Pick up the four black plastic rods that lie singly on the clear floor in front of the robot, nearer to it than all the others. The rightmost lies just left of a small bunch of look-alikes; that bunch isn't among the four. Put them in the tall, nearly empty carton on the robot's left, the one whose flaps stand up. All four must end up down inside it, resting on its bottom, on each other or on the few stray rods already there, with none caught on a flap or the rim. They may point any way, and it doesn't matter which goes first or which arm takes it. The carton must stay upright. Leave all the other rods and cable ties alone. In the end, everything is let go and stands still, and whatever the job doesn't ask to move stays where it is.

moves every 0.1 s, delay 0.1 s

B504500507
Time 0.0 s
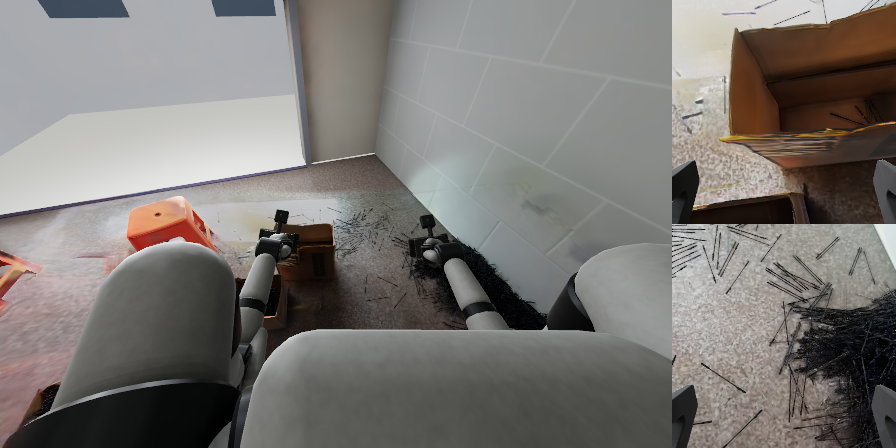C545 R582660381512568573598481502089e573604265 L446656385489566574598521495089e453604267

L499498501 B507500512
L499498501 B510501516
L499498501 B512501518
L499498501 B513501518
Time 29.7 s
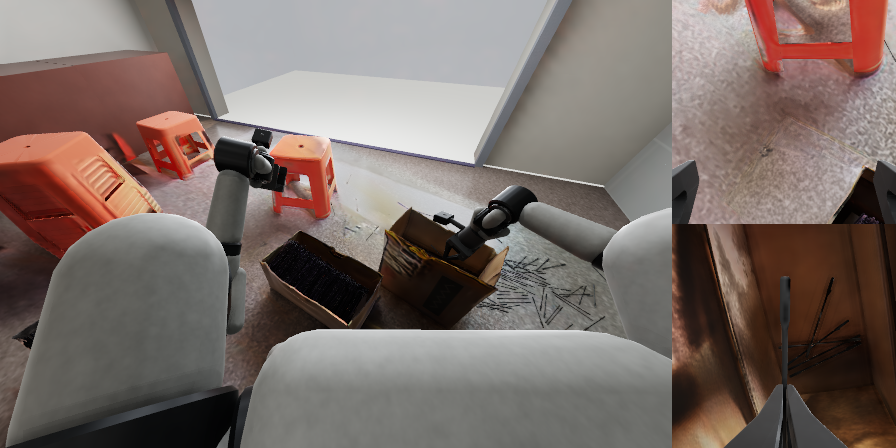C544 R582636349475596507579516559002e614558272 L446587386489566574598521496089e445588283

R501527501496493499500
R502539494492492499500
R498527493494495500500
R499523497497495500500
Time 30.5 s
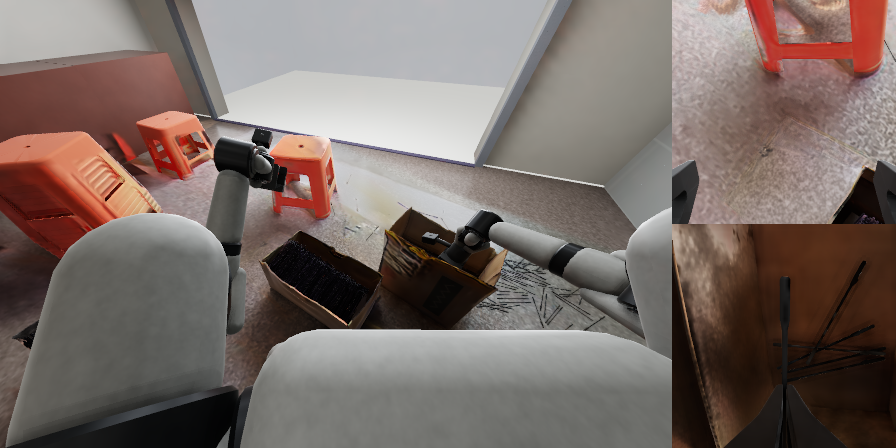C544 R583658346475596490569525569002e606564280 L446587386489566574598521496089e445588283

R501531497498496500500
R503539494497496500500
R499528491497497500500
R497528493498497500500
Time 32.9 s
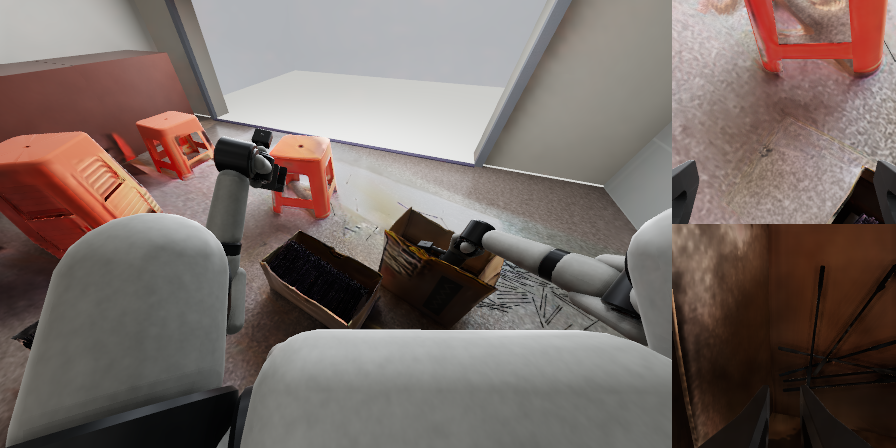C544 R582660345474596487561527575015e605564281 L446587386489566574598521496089e445588283

R508442504507497499500
R508442504507496500500
R509441504508496500517e516455485
R509440503509495501517e514453482
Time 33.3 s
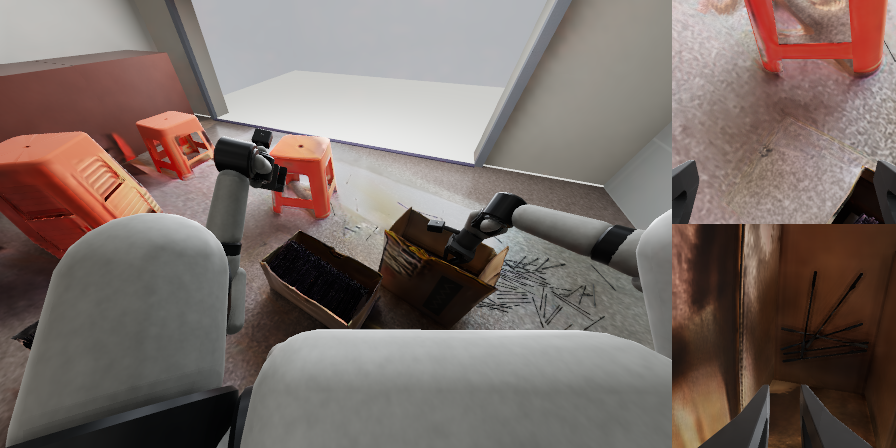C544 R583637347474596494557520580019e613548275 L446587386489566574598521496089e445588283

R513439499510492501510
R516443492508491501500
R527452479504488497500
R533459470502486494500
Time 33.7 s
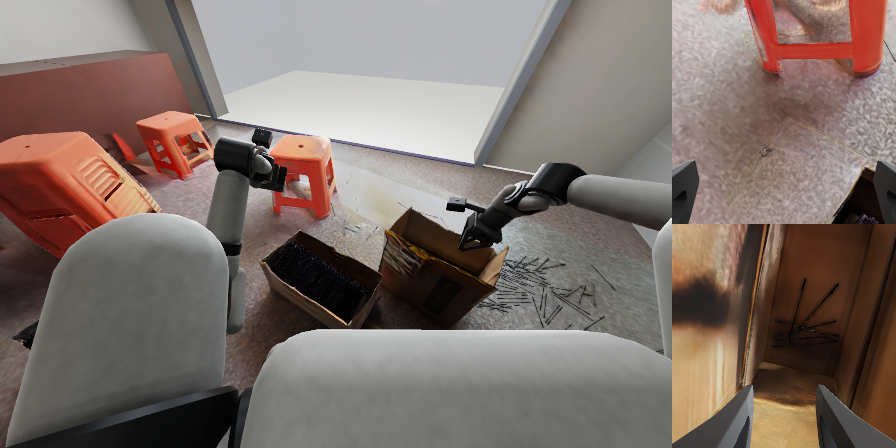C544 R587614345472596502546512588031e618530266 L446587386489566574598521496089e445588283

R533475467501487492500
R530490466498489492500
R526497467497489492500
R514498480498493496500
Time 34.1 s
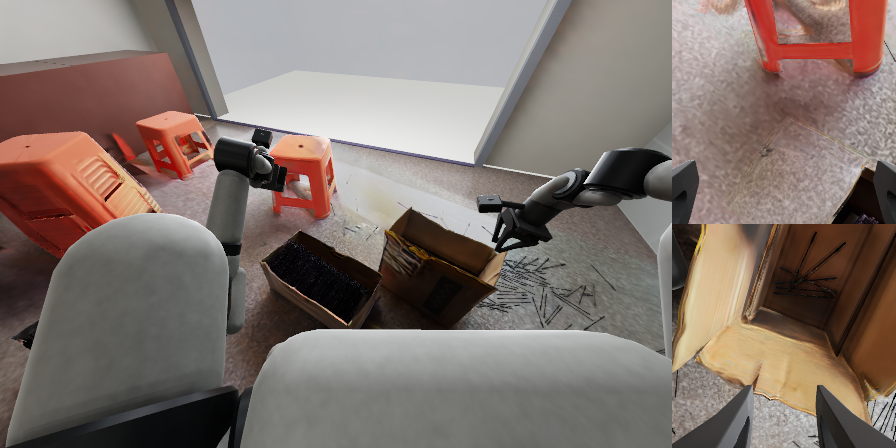C544 R599603334481598499530507595031e618514255 L446587386489566574598521496089e445588283

R515501479499494495500
R518505473499491494500
R522507466499491493500
R517504478500495495500
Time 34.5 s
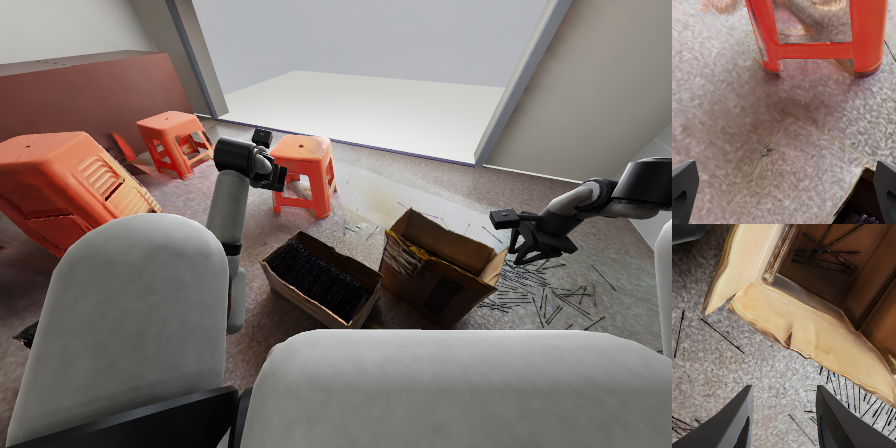C544 R606604325488599496518506598031e616508249 L446587386489566574598521496089e445588283

R512509478500494496500
R513515475501491496500
R515521466499491496500
R512513477500495497500
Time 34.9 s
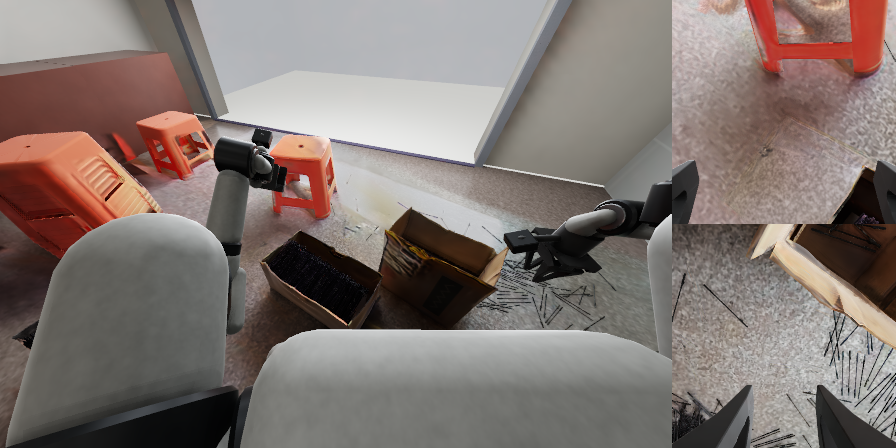C544 R612608316495600495508505600031e614504245 L446587386489566574598521496089e445588283

R507515481501494498500
R506522478501492498500
R507529470500492499500
R505520479500495500500
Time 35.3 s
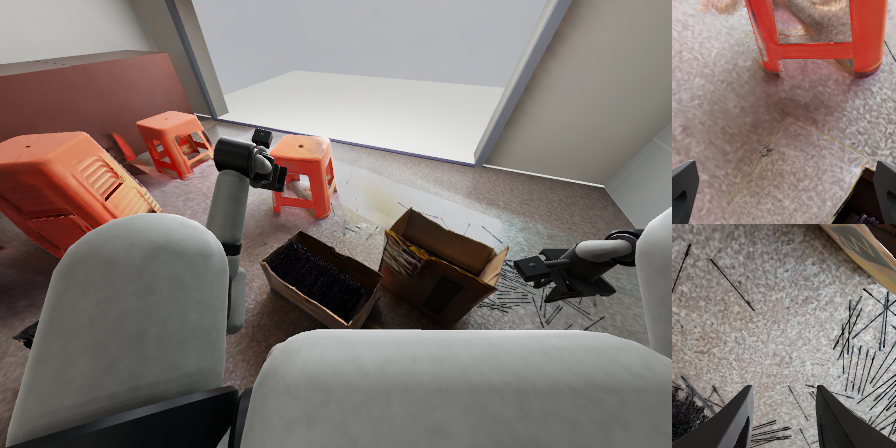C544 R615615307499600497498503600031e613502244 L446587386489566574598521496089e445588283

R505521483500494500500
R508527482501492499500
R507534476500491500500
R502525482500494501500
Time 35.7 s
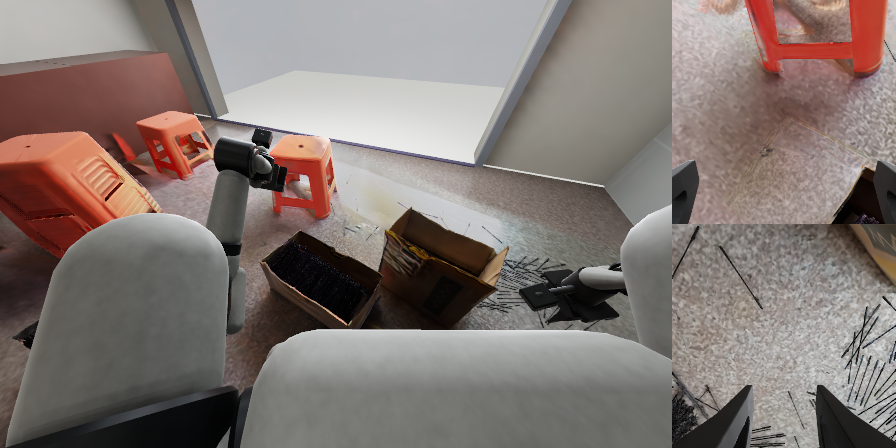C544 R618624300500600498487502599031e614504245 L446587386489566574598521496089e445588283

R501524487501493501500
R502530487501490500500
R503537481500489500500
R498528484499493502500
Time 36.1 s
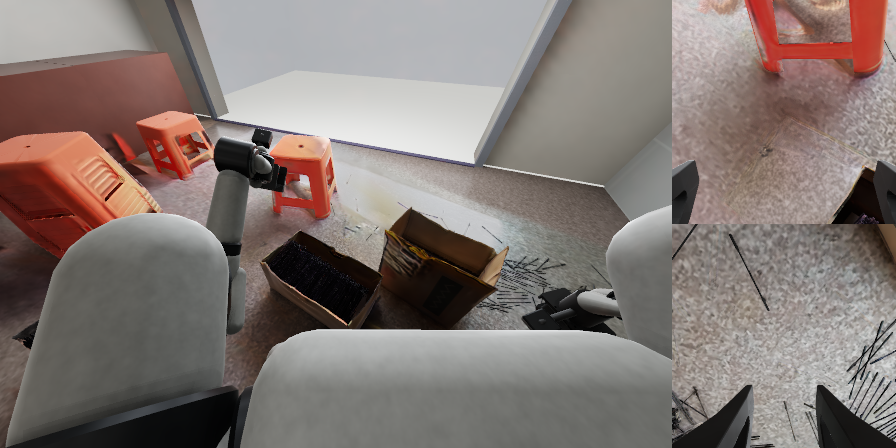C544 R620634295501600499475501597031e616509248 L446587386489566574598521496089e445588283

R499527488499492502500
R502531490501489501500
R501538486500488501500
R497528490500492501500
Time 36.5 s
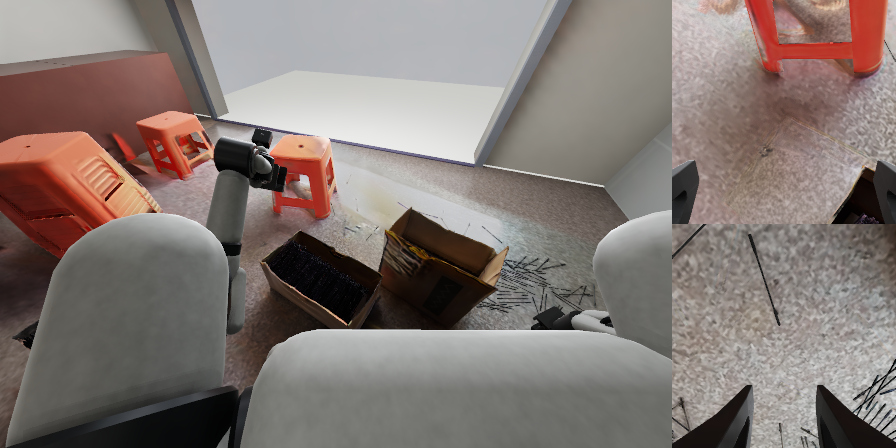C544 R621646289501600498462502593031e618517251 L446587386489566574598521496089e445588283

R498527494501492501500
R500532495501490501500
R501538490500489501500
R495528491500492502500
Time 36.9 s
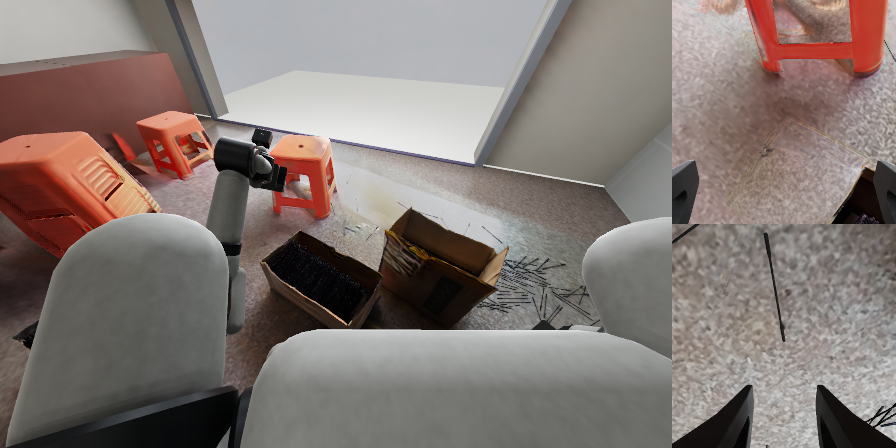C544 R623657286501600499450501587031e620526253 L446587386489566574598521496089e445588283

R496527495500494501500
R499528498501495501500
R499529498501495501500
R495525494500496501500
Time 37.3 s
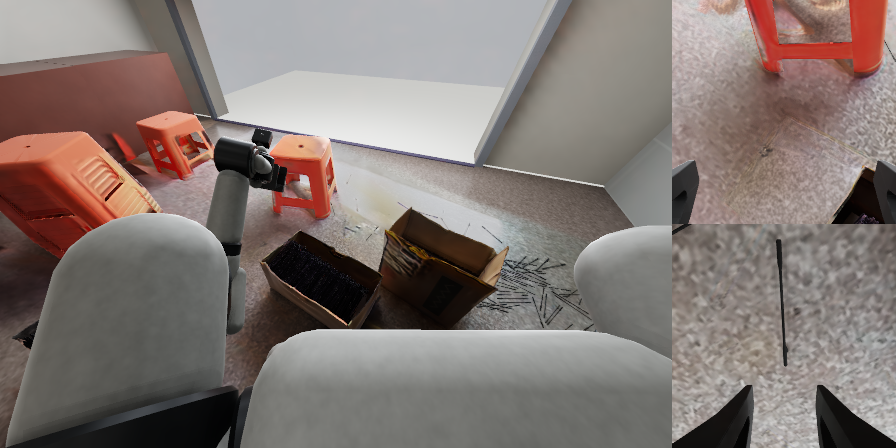C544 R623668284501600499443501582031e621536255 L446587386489566574598521496089e445588283

R496519498500497501500
R498511501
R499510501
R498510500
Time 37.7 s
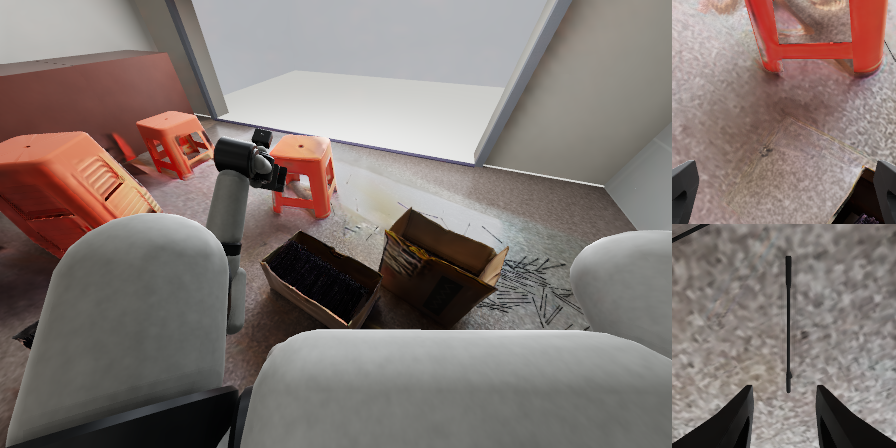C544 R622674283500600499440501580031e621542255 L446587386489566574598521496089e445588283

R498511500
R498510500
R498509501
R497509501501499501500
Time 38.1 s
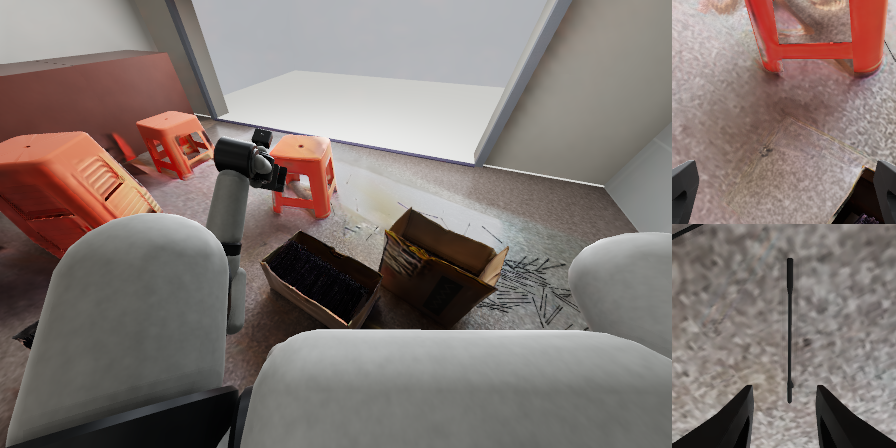C544 R622678282500600499440501580031e620545255 L446587386489566574598521496089e445588283

R497508500
R498505500
R499503501
R500502502
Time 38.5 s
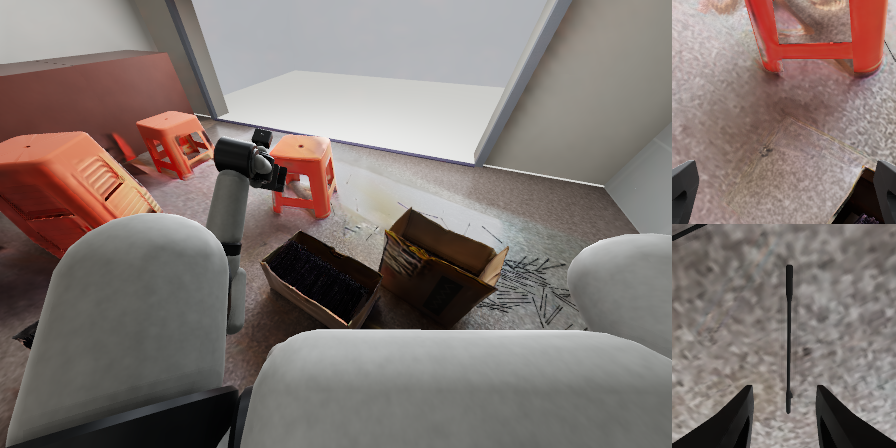C544 R622680282500600499440501580031e620547255 L446587386489566574598521496089e445588283

hold
R498501500
R498501500
hold
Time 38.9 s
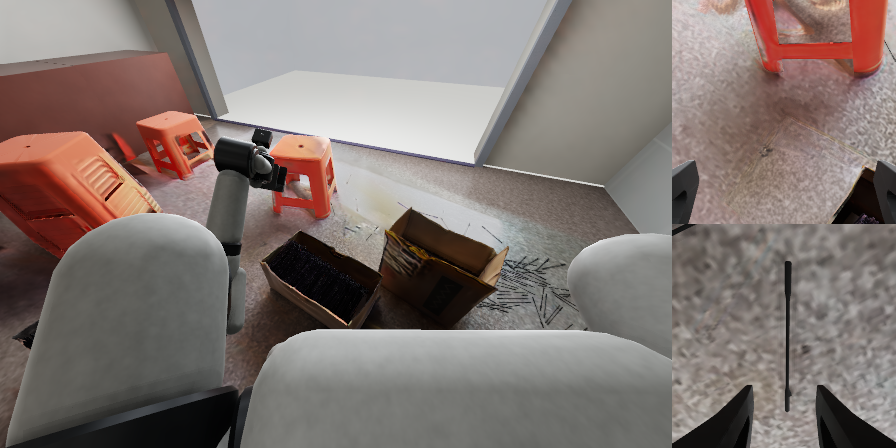C544 R622680283500600499440500580031e620548255 L446587386489566574598521496089e445588283

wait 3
R499516501500500500495
R499530502500500500495
R498530500499500500494
R495522498
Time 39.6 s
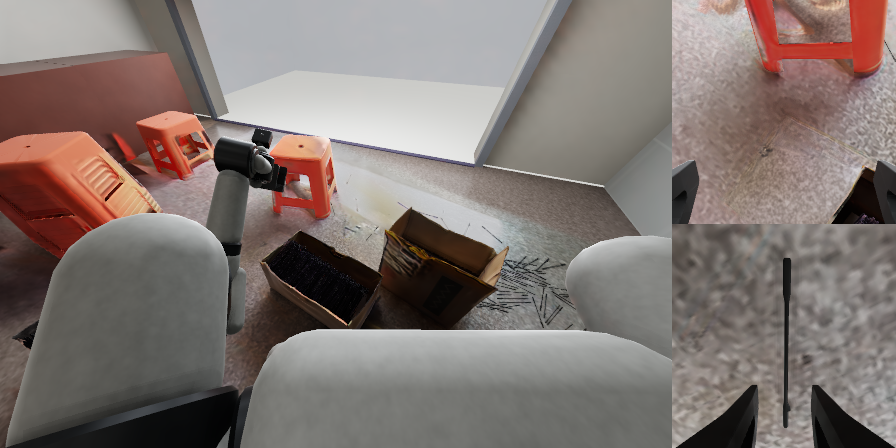C544 R622686283500600500439500580026e619554256 L446587386489566574598521496089e445588283

R500513501
R503508501
R502505500500500500495
R502504500500500500495
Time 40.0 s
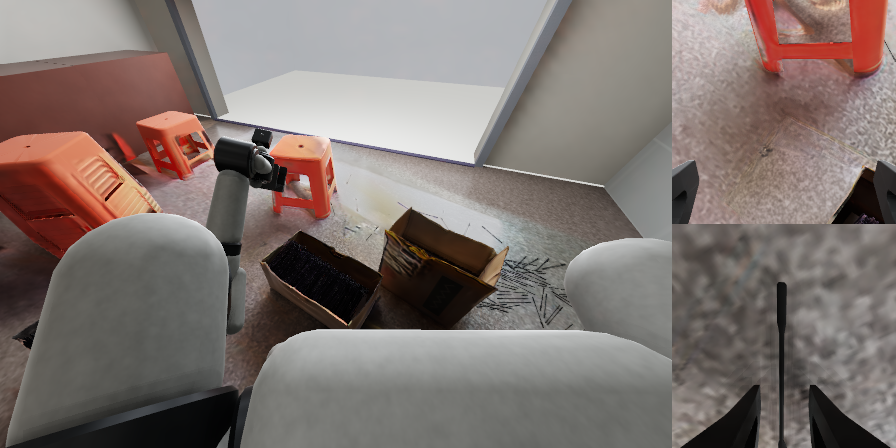C544 R621691283500600499439501579023e618559256 L446587386489566574598521496089e445588283

R502503501500501500494
R502503501500501500494
R501502501500500500494
R501501501500500500495
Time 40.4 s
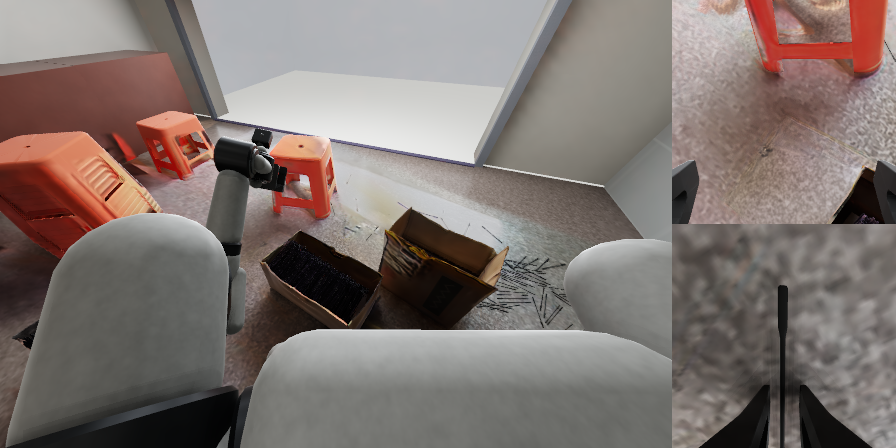C544 R621692283499600499439500579014e617561256 L446587386489566574598521496089e445588283

R502500501500500499495
R502500501501501499495
R502500501500501500495
R502501500
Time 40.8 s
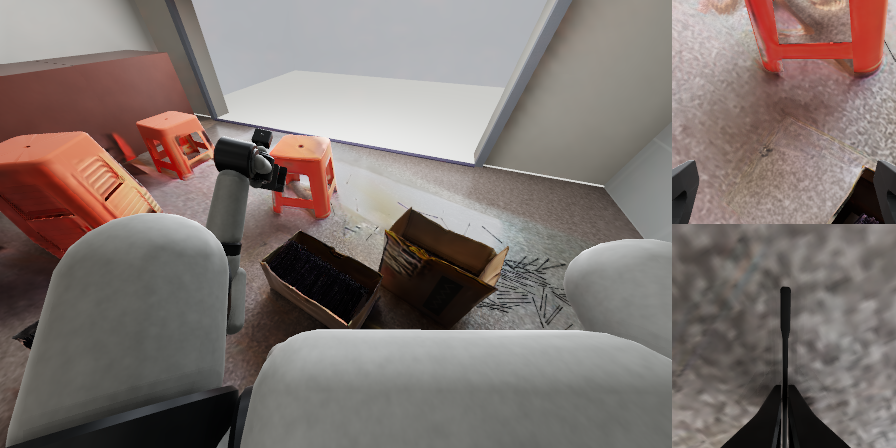C544 R621692283500600499439500579002e617561256 L446587386489566574598521496089e445588283

hold
hold
hold
R501496500
R501492501
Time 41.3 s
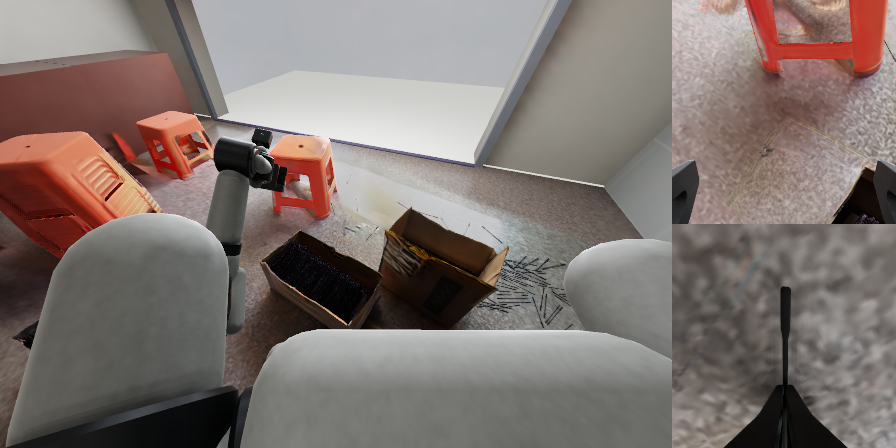C544 R622692283499600499439500579002e618560256 L446587386489566574598521496089e445588283

R501477502500502500500
R502465504500503500500
R506463506499504500500
R509466507498506499500
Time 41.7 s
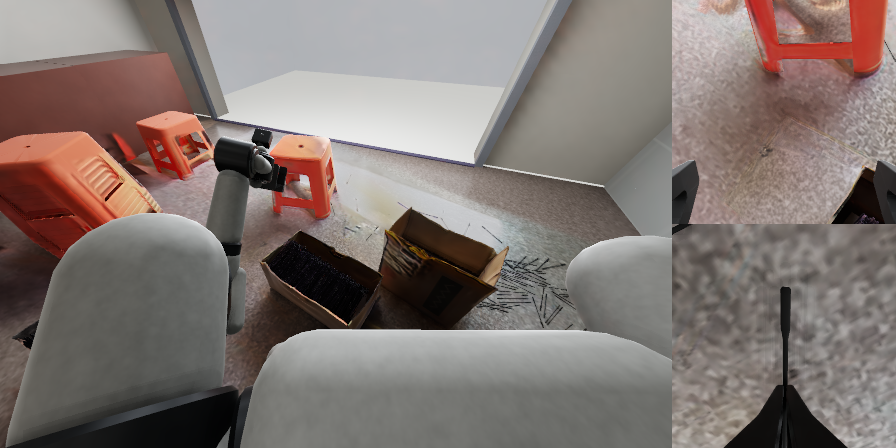C544 R621683284497600499442499582002e619552256 L446587386489566574598521496089e445588283

R504481502498504500500
R500494499499501500507
R499500496
R498501496
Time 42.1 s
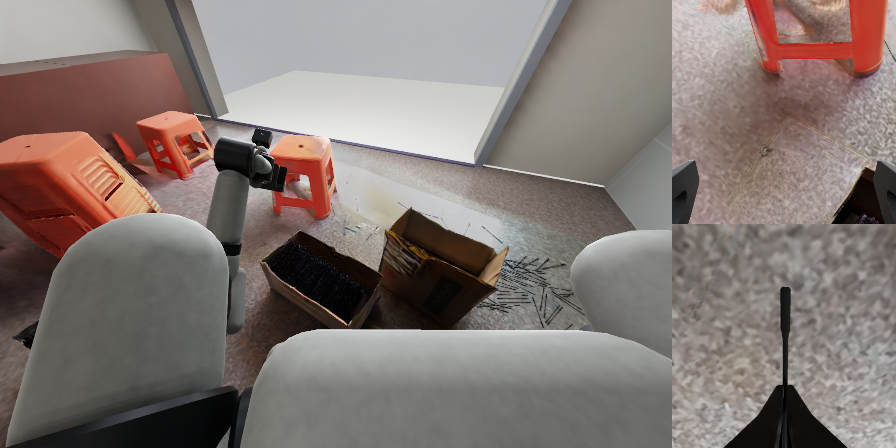C544 R623676287499600499446500584002e620545256 L446587386489566574598521496089e445588283

R497502496
R497502496
R498501497
R498501498
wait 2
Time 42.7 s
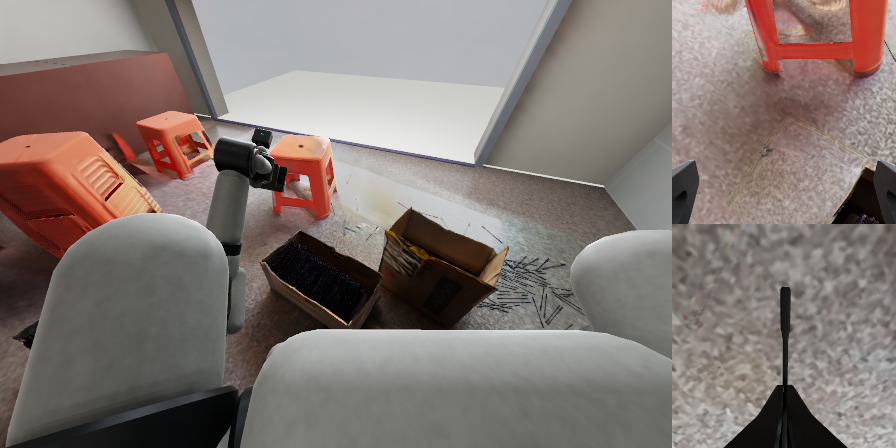C544 R623676286498600499446500584002e620545256 L446587386489566574598521496089e445588283

hold
R502488502499503501500
R504475506499506502500
R508458514499511503500
R511449522499514503500
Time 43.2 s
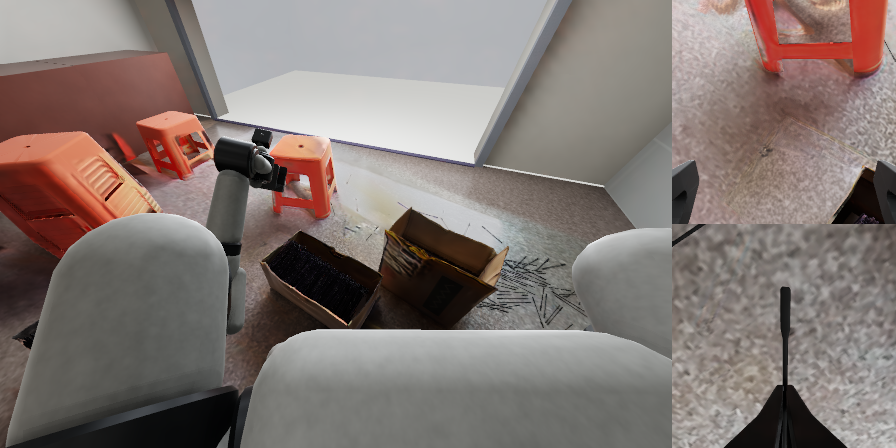C544 R622670286494600496452501588002e621540256 L446587386489566574598521496089e445588283

R509447523499515503500
R508450522499516503500
R506453521499516505500
R506455522499516505500
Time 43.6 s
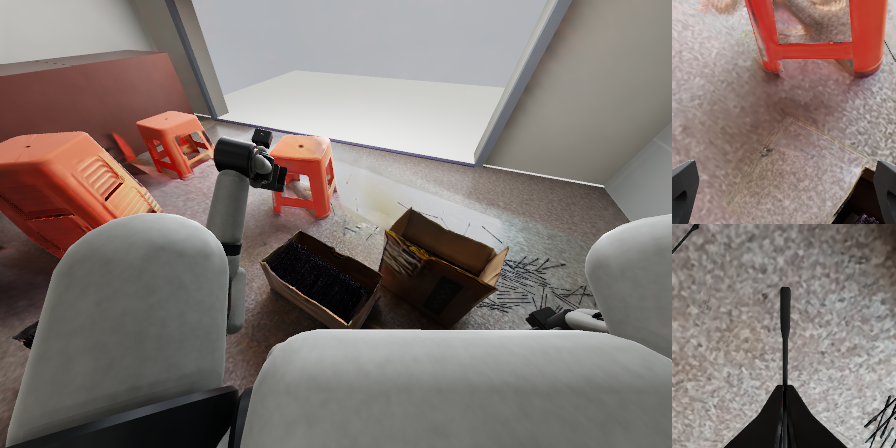C544 R624650294487599495473501596002e620526254 L446587386489566574598521496089e445588283

R505457524500516505500
R501457525500516505500
R498460527501516505500
R496462528502516505500
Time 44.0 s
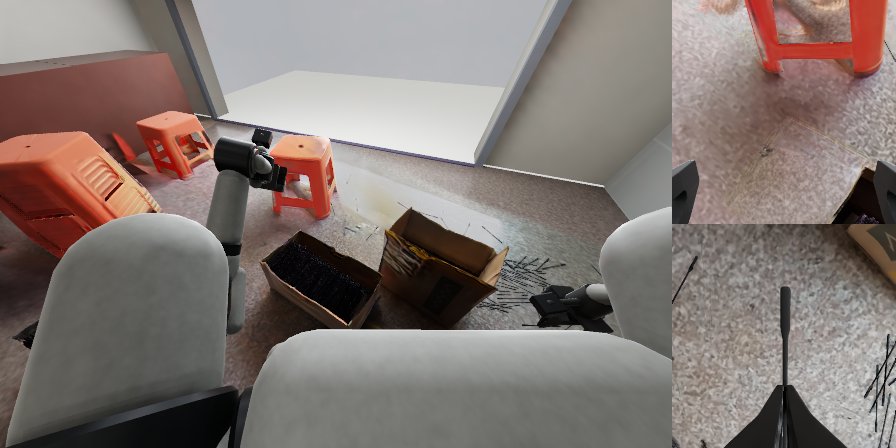C544 R623634301477597496497503600002e618516252 L446587386489566574598521496089e445588283

R493466527502516505500
R490467527502516505500
R486469527502516504500
R485469527502516504500
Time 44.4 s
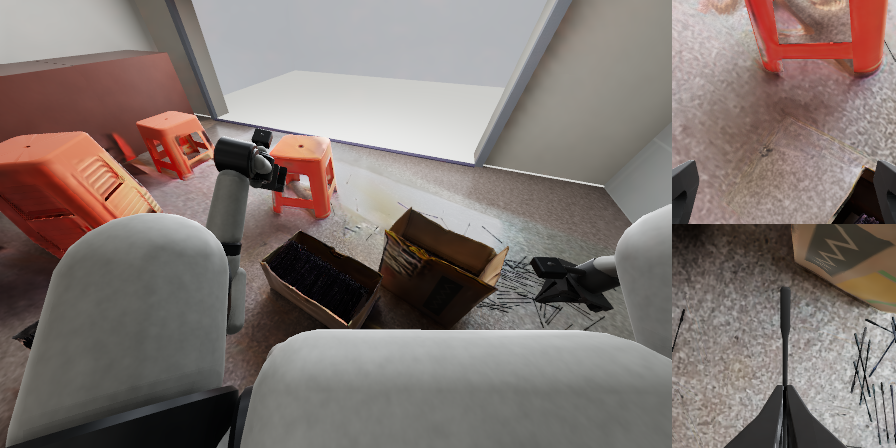C544 R619622311469595503521504598002e617510249 L446587386489566574598521496089e445588283

R483470527502516504500
R484471528503516504500
R482471528504516504500
R482472527504517504500
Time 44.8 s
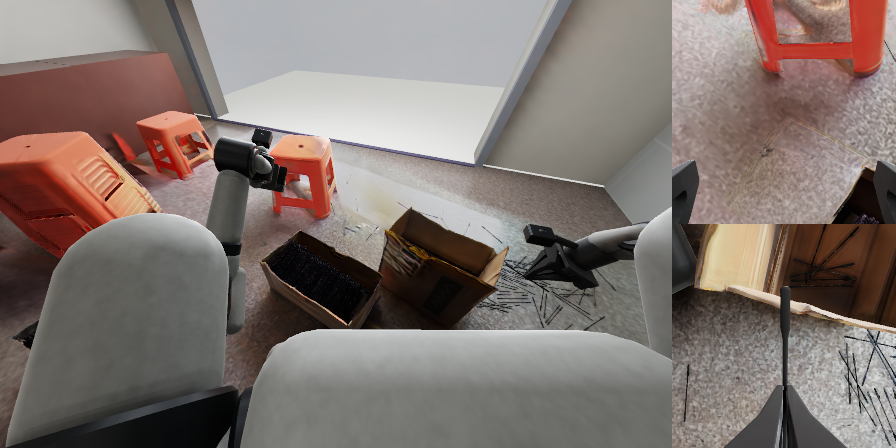C544 R611611320464592512544505590002e615506247 L446587386489566574598521496089e445588283

R482471528504517503500
R482471529504517503500
R485477524504512502500
R488485518504508501500
